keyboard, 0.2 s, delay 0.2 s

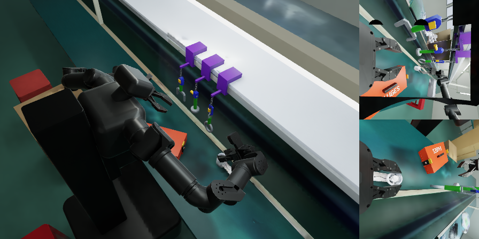R 223 1214 794, -42 77 49, 77 1 64, 43. L -72 1119 1058, 80 43 -41, -46 0 -89, 54. Camera 1292, 0 76 65, 100 1 0

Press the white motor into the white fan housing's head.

R> f2 w1 x1
